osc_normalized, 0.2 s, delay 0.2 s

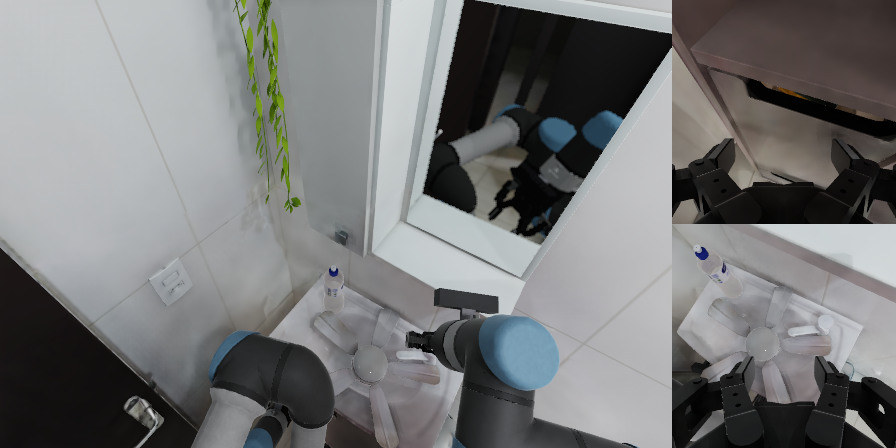R 307 -230 337, 44 -8 -89, -41 -90 -12, 54. L 499 39 -226, 57 -42 -71, -58 -81 1, 85. Camera 91 36 958, 66 -23 -72, -33 -94 0

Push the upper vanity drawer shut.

[0.000, 0.000, 0.000, 0.000, 0.000, 0.000, -0.27, -0.071, 0.106, 0.074, 0.002, 0.007, -0.015, -1.00]
